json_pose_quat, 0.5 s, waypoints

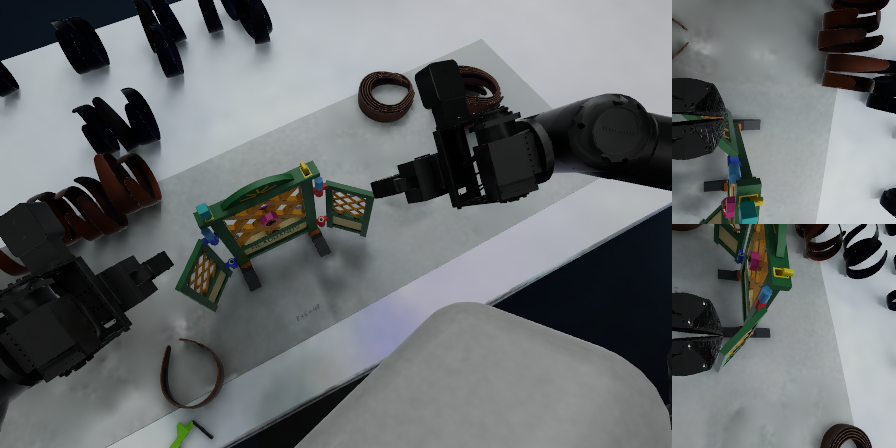R 409 -177 278, 46 26 -85, 2 -96 -29, 0. L 453 185 259, 48 -24 -84, 2 -96 29, 0. Camera 165 21 872, 34 -17 -93, -44 -90 0
{"right": {"position": [0.409, -0.177, 0.278], "rotation": [0.143, -0.960, 0.023, -0.237], "gripper": 0.000}, "left": {"position": [0.453, 0.185, 0.259], "rotation": [0.138, 0.959, 0.045, 0.242], "gripper": 0.000}}

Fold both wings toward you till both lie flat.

{"right": {"position": [0.440, -0.177, 0.268], "rotation": [0.146, -0.960, 0.026, -0.239]}, "left": {"position": [0.452, 0.183, 0.258], "rotation": [0.142, 0.959, 0.045, 0.241]}}
